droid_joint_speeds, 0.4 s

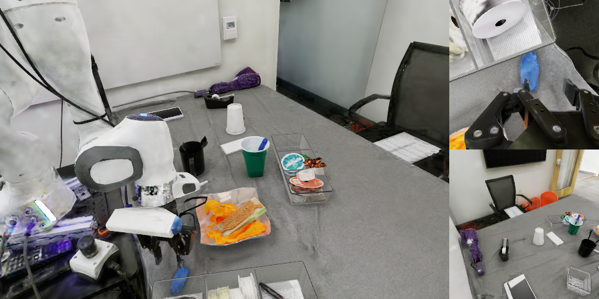R joints -30 17 -22 -151 -50 172 -51, 259 -329 47, -11 -24 -97, -75 65 -8, 50. Camera 242 -737 606, 33 76 -56, 90 -44 -6

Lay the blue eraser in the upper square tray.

[0.02, -0.01, -0.02, 0.00, 0.01, 0.00, -0.01, 0.40]
